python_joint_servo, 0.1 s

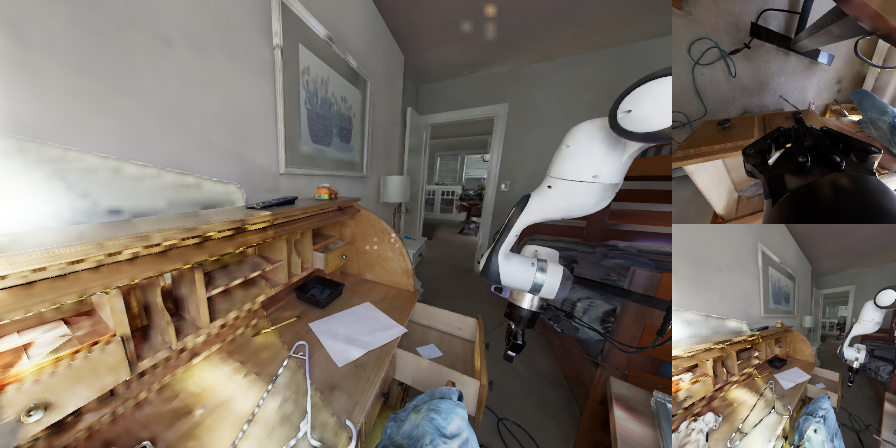R joints -2 18 -21 -152 58 157 -93, 331 -152 157, 4 22 -97, -28 94 20, 1. Camera 253 605 688, 74 -64 -21, -65 -76 0
arm.servo_j([-0.033, 0.316, -0.361, -2.649, 1.008, 2.738, -1.617])
arm.gripper.move(0.001)

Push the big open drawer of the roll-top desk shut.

arm.servo_j([-0.117, 0.502, -0.262, -2.528, 1.191, 2.772, -1.794])
arm.gripper.move(0.000)
